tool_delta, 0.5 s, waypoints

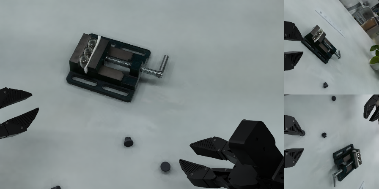R 92 703 250, -59 69 42, 58 -1 82, 31. L -210 663 335, 60 51 62, 42 45 -79, 24. Camera 772, 0 88 47, 100 0 0

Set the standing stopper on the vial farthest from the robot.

R506480519514498488499 L501502503494498508499
